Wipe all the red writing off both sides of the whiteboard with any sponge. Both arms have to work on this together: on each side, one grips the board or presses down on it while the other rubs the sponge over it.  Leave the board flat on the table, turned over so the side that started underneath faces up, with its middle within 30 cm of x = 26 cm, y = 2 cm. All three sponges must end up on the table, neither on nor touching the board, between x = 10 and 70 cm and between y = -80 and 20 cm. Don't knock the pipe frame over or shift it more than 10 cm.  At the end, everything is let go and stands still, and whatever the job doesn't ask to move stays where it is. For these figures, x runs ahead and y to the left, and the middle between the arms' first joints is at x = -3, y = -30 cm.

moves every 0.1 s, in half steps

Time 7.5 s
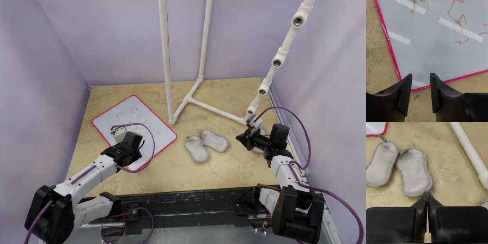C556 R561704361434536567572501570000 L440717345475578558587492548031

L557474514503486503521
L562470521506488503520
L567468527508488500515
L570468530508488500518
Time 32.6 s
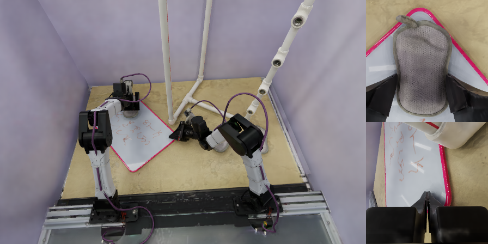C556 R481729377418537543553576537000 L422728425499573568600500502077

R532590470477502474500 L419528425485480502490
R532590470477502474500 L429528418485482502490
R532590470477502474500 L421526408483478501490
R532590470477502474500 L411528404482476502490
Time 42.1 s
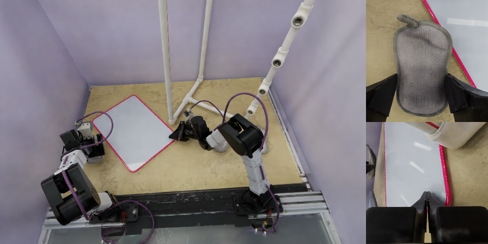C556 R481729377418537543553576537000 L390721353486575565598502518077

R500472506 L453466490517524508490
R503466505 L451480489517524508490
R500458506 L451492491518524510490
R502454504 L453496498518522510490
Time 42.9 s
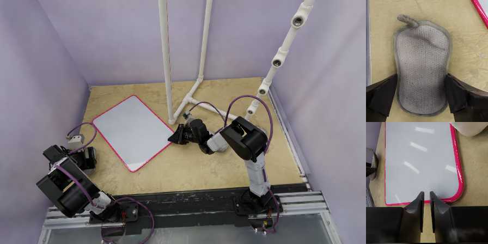C556 R480726370419537545556570544012 L382729341492577564599500512077

R503462446563504487512 L478474545523512513514
R506458457566506489508 L478472545522510512514
R504456466569508489513 L481454542520510510513
R503456470567508490508 L482436541520510510500
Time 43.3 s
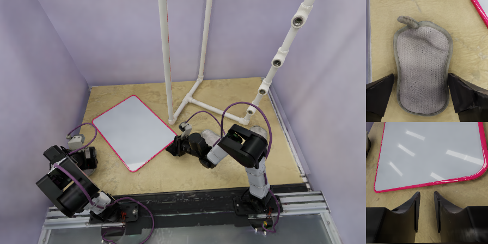C556 R479726358420533551560552561026 L382729342492576564599501511089

R496456478563508492525 L484408550520510510500
R493458481559510494520 L484378563522510512500
R492464488552510496514 L480364573523510513500
R491480486548510492521 L490388595522504509488
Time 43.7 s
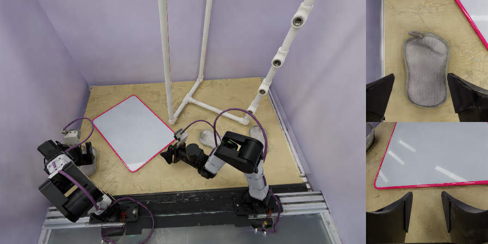C556 R475721352421520557561533572051 L380718345491574566599503510088

R491500486543510488520 L505422609517498505488
R491512486540510485515 L508446617514494502491
R485510487540510488521 L501456625514488502489
R481502491542510489520 L488454634517484505489
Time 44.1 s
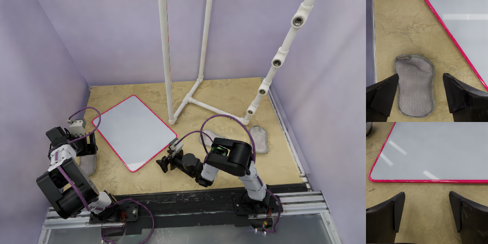C556 R472726347422517561563516576081 L385717355494577564599500510071

R476492494541508493515 L482448640523484507492
R482486502532508497500 L481446647525484509489
R491486510523508502500 L484446650527484508489
R501490517514508502500 L487446649527484508492
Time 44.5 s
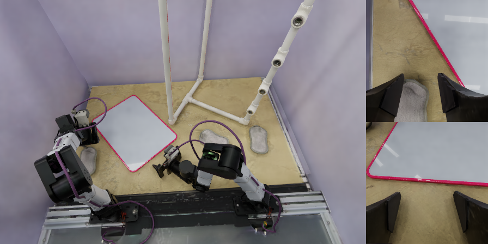C556 R469727345423512563564504577088 L386717368490578562599499517057

R502490515510506504500 L490446652527484508488
R501490511507504501500 L492446653527484508489
R501490511506504503500 L493446652529484507492
R499496510506504503500 L496446652527484506489
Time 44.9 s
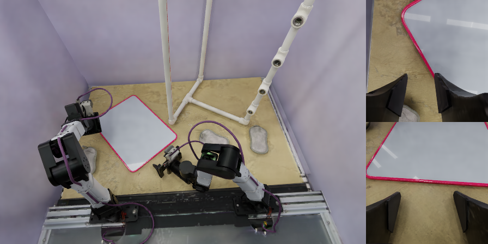C556 R469727345424510564564503577088 L386718382485578561597500524044

R499502510506504503500 L500448650527484506489
R499508510506504503500 L503448647526486504492
R500510508 L508454644524486503488
R500508508504502501500 L509460640520486502489
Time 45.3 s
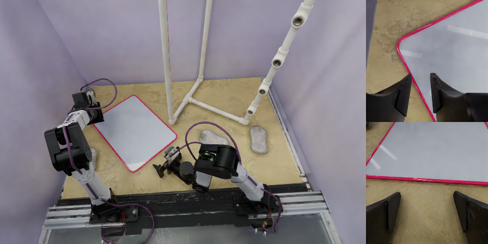C556 R469728346424509564565503576088 L387717398480576562595500530028

R502514507 L512464634518486500492
R503518505501502496500 L515468634518486500489
R504522504501502493500 L517470631516486501489
R507526504498502490500 L518470624516488501492
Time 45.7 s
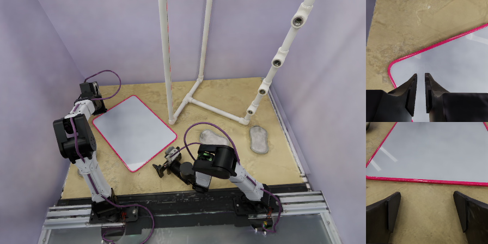C556 R469728346424507564565504576088 L388718413477577560593501536014

R509530502498502490500 L520474625514488499492
R510532504497502489500 L520478619514486499492
R510534504496502486500 L519478616514486499500
R510534504496502486500 L519478590514490499500
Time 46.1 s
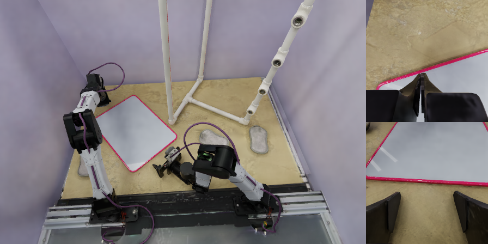C556 R469728346424507564565504576088 L388719426473577558591501541002

R510536504496502486500 L521486572513494501496
R510536504496502486500 L521488564513496501500
R510536504496502486500 L517488571516498501500
R509536505496502486500 L518488573518500500500
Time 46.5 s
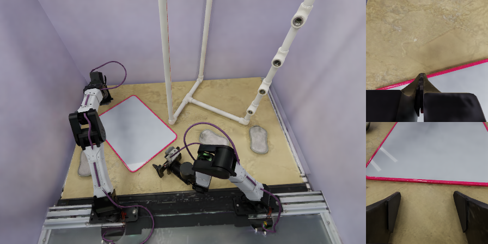C556 R469728346424507564565504576088 L389723430472579555590501544000

R510536504496502486500 L521486567518500500500
R510536504496502486500 L522480562518502500500
R510536504495502488500 L521474564520502502500
R511536502495502488500 L521472564520502502500
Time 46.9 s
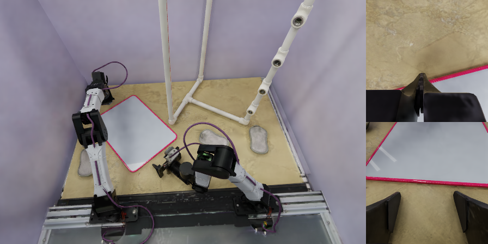C556 R469729346424507565565502576088 L389725432472580554590501544000

R511534502495502488500 L521474564520502502500
R510530501494502489500 L522476560520502502500
R511530499494502489500 L520474553520502502500
R511532499494502489500 L521470548520502502500
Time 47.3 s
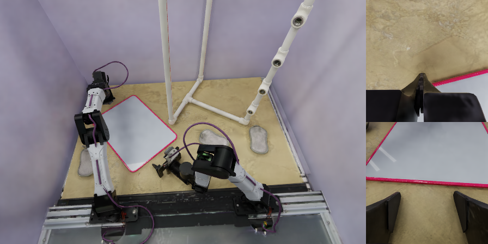C556 R469729346424507565565502576088 L389727434472580553590502544000

R511532499494502489500 L518466549521502503500
R511530499494502489500 L520464550521502503500
R511532499494502489500 L519464551521502503500
R511530499494502489500 L518466549520502502500
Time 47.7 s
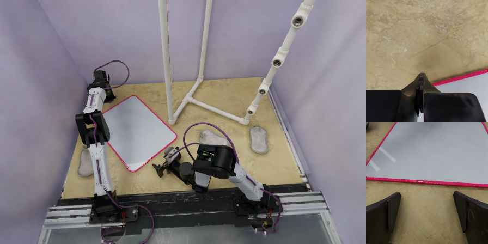C556 R469729346424507565565502576088 L391725437472578555590501544000

R511530499494502489500 L512474538517500502500
R511530499494502489500 L501486523511500499500
R511530499494502489500 L494496510506498500500
R511532499494502489500 L493500502
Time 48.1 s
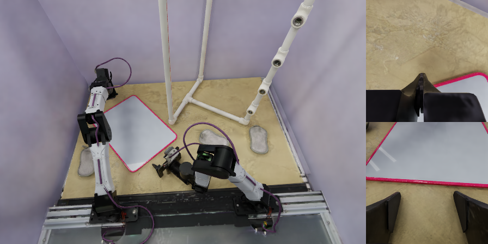C556 R469729346424507565565502576088 L393722441472575560590498543000

R511530499494502489500 L496502499
R511530499494502489500 L496502499
R511530499494502489500 L496502496
R511530499494502489500 L496502496
R511532499494502489500 L496502496
R511530499494502489500 L496502496
R511532499494502489500 L496502496
R511530499494502489500 L496502496
R511530499494502489500 L496500496
R511530499494502489500 L497502497
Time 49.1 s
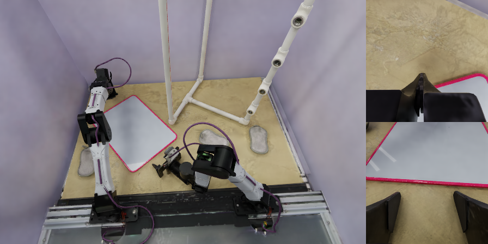C556 R469729346424507565565502576088 L393723441472574561590498543000

R511530499494502489500
R511530499494502489500
R511532499494502489500
R511532499494502489500
R511532499494502489500 L501508490
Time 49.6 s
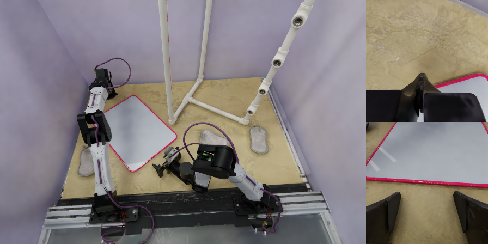C556 R469729346424507565565502576088 L393723441472575560590498544000

R511530499494502489500 L502516483496502499500
R511530499494502489500 L502524483493502499500
R511530499494502489500 L501512490
R511530499494502489500 L501500501500502500500
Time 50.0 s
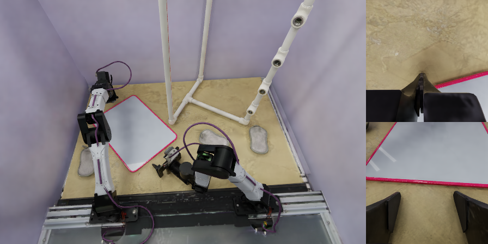C556 R469729346424507565565502576088 L393728438473578557590500544000

R511532499494502489500 L503506500499502499500
R511532499494502489500 L504514498496502499500
R511530499494502489500 L505522497
R511530499494502489500 L507528493493502499500
R511532499494502489500 L508530488491502498500
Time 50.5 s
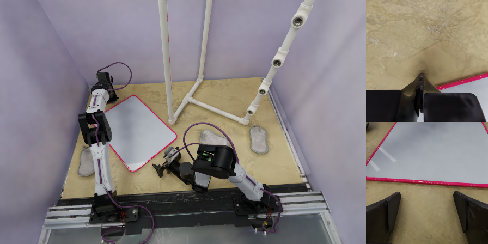C556 R469729347424507565565502576088 L393730438473578556590500544000

R511532499494502489500 L509528487491502498500
R511530499494502489500 L509528487491502498500
R509540502492500488500 L509530484491502498500
R506548503492498485500 L509532484490502496500
R500546508491498486500 L509532484489502498500
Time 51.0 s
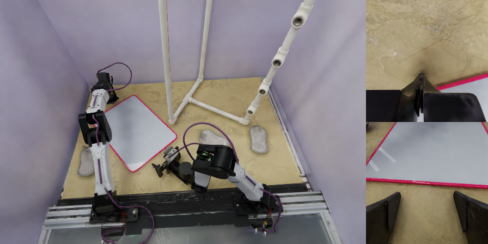C556 R468729347424506565565502576088 L393730438473579556590500544000

R496544510491498486500 L509532484489502498500
R492542517491498486500 L509532484490502496500
R487540521489498488500 L509532484491502498500
R486534519491496489500 L510534482489502498500
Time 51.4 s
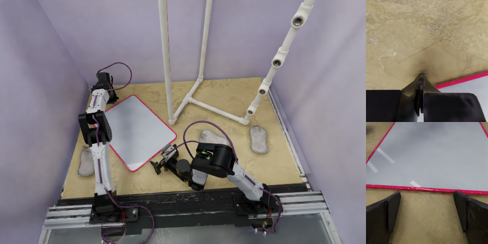C556 R465729351425506566566502575088 L393730438473579555590500544000

R487530515491496492500 L510536480489502498500
R492532506492496491500 L517546472486502495500
R496532502491496492500 L522552466481504494500
R499530499492494491500 L526560459477504493500
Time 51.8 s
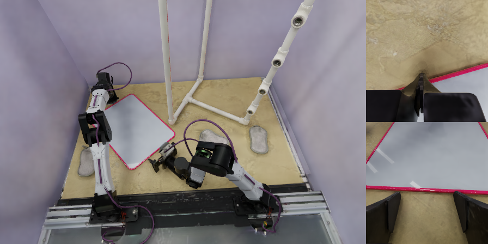C556 R463729353425506566566502575088 L393730438473579555590500544000

R499532499491494492500 L527564455475504491500
R499532499492494491500 L528564453474504493500
R499532499491494492500 L531568450473506492500
R499532499491494492500 L535570446471506490500
R499532499491494492500 L539574441468506488500
R499532499492494491500 L542576438465506488500
R499532499492494491500 L543578437465508488500
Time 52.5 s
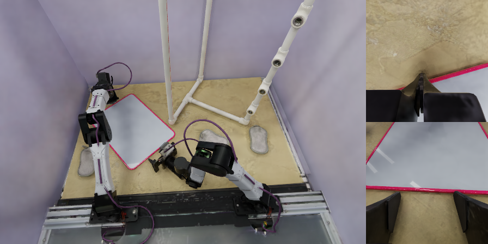C556 R463729353425506566566502575088 L393730438473578556590500544000

R499530499491494492500 L543576437465506488500
R499530499491494492500 L539578435465506488500
R499530499492494491500 L539578435465506488500
R499532499492494491500 L539576435465506488500
R499532499492494491500 L539578435465506488500
R499532499492494491500 L539576435465506488500
R499532499492494491500 L539576435465506488500
R499532499492494491500 L539578435465506488500
R490508502497494497500 L539578435465506488500
R483488504502494504500 L539578435465506488500
R478474507503494508500 L539578435465506488500
R474462509506494511500 L539578435465506488500
R471456509506494514500 L540578434465506488500
R471450509508492515500 L540578434464506486500
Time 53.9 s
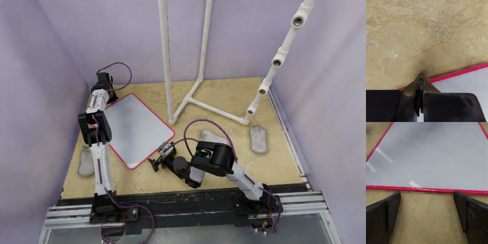C556 R463729353425507566566501575088 L392730439472578556590500544000

R469448510513492512500 L543578434464506486500
R467444510519492506500 L541578432464508486500
R465440512522492506500 L541578432464508486500
R467436510524492506500 L544578432461508487500
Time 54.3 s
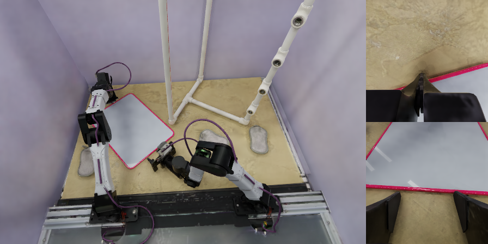C556 R462729354425507566566498575088 L391730439472577557589500545000

R469434510526492504500 L546580431461508487500
R471432509527494506500 L548580431460508485500
R471432509529494504500 L548580431460508485500
R471430509530496505500 L548580431460508485500
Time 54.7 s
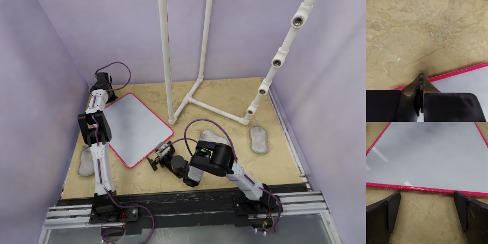C556 R461728355425507566566492575088 L391730440471577557589500545000

R472432510531498504500 L550582429460508485500
R474432509530500503500 L550580429460510485500
R474434509531500501500 L550582429460510485500
R472438510530502500500 L551582428460510485500
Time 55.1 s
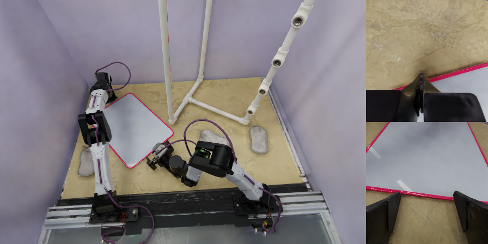C556 R460727356426506567565482574088 L390730439472577557589500545000

R480442504523500504500 L550580432461508487500
R485444505518502510500 L550580432461508487500
R486446506513502512500 L550580432461508487500
R488446508513502512500 L548580431461508487500
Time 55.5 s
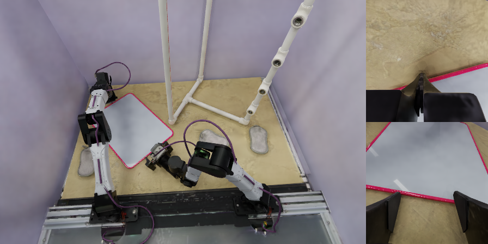C556 R459726355425505566564479574088 L390730439472577557589500545000

R488446508513502512500 L550580432461508487500
R488446508513502512500 L550580432461508487500
R488446508513502512500 L550580432461508487500
R488446508513502512500 L550580432461508487500
R500474500507500504500 L550580432461508487500
R512500489501496496500 L548580431461508487500
R519514485500496492500 L548580431461508487500
R534530474495496488500 L551580431461508487500
R548544465493494483500 L548580431461508487500
R550552462485494487500 L548580431461508487500
R547556462480494490500 L551580431460508485500
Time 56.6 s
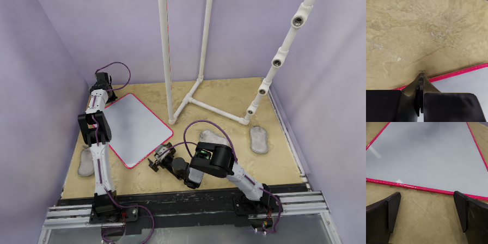C556 R463727353425505566565483574088 L390730439472577557589500545000

R534556468474494496500 L548580431460508485500
R525558474469496502500 L550580432461508487500
R513546482471496506500 L549578433461508487500
R505532488474494509500 L549578433462508488500
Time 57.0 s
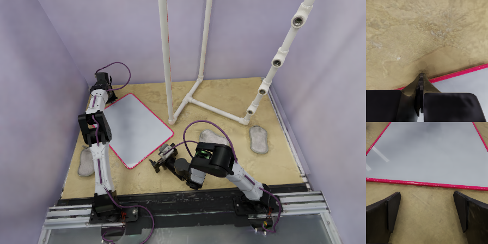C556 R464729352426506567567496574088 L391730439472578556589500545000

R496528496482492505500 L549578433462508488500
R489522501489492501500 L549578433464508486500
R481516507493492502500 L549578433464508486500
R475510510495492503500 L549578433464508486500
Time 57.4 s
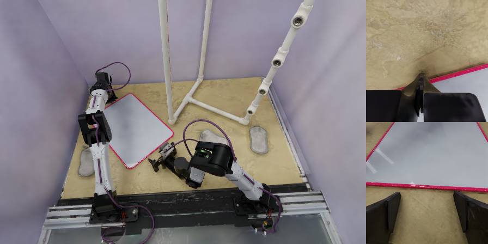C556 R462729354425505566566501575088 L391730439472578556589500545000

R475494510497492506500 L549578433464508486500
R475478510502492510500 L549578433462508488500
R472464510504492514500 L549578433462508488500
R470454513507492517500 L549578433462508488500
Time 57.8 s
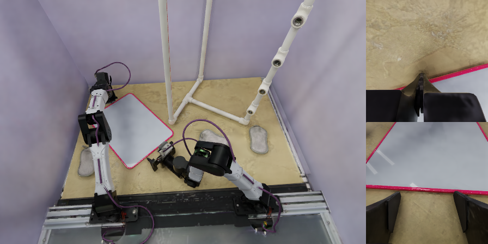C556 R461729355425504566566501575088 L390730439471577557589500545000

R472456510505490515500 L550578432462510485500
R474456509505490515500 L551580431462510485500
R476456508505490515500 L554580430461510484500
R476456508505490515500 L554580430461510484500
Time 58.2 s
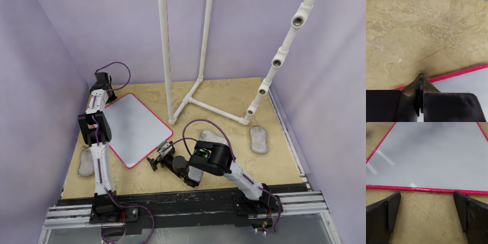C556 R461729355425504566566501575088 L390730440471577557589500545000

R475456507505490515500 L555580429460510485500
R475456507505492515500 L555580429460510485500
R476456508505492515500 L555580429460510485500
R476456508505492515500 L553580429460510485500
R478460510509492511500 L553580429460510485500
R477462511513492506500 L554580430460510485500
R478464513518492500500 L553580429460510485500
R478464513522492496500 L554582430460510485500
R478462513522492496500 L554582430460510485500
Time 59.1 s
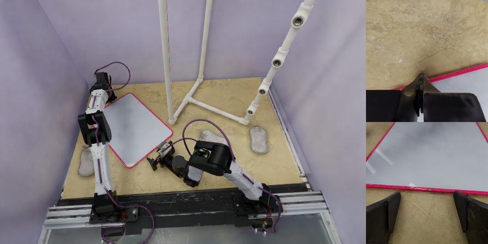C556 R461729355424504565565498576088 L390730440471576557589500546000

R478462513524494494500 L554582430460510485500
R478462513524494492500 L554584430460510485500
R477464511525496490500 L555584429458510484500
R478464510525498487500 L555584429458512484500
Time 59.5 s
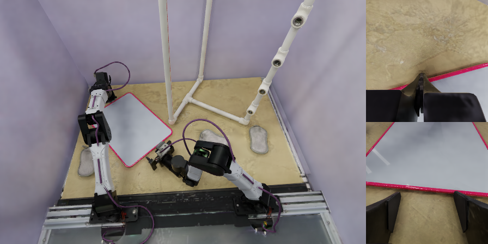C556 R460728356425504566565493575088 L389730440470576558589500546000

R478464510523500486500 L558584429458512484500
R481466510523502486500 L560586427457512483500
R479466508523502483500 L560586427457512483500
R476460508522500485500 L561586426457512483500
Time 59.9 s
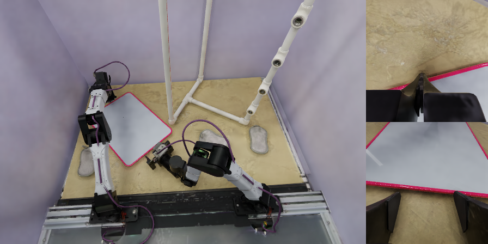C556 R459727357427504568567486573088 L389729441470576558589500546000

R475458504522498487500 L561588426457512483500
R475458501521496489500 L561586426457512483500
R475458501519494490500 L562588424457512483500
R476460500518492492500 L562588424457512483500
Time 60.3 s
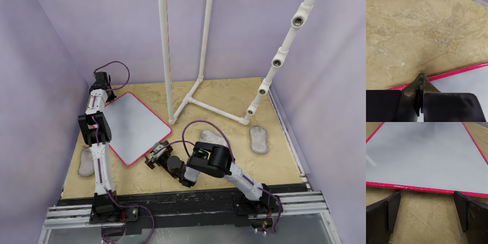C556 R459727357429504570569483571088 L388729441470576558589500546000

R476462500517490493500 L562588424457512483500
R477462498515490495500 L562588424457512483500
R477462498515490495500 L562588424457512483500
R477462498515490495500 L562588424457512483500
R479462500515490495500 L562588424457512483500
R477462498515490495500 L562588424457512483500
R479464508515502492500 L561588426457512483500
R481468515515516489500 L561588426457512483500
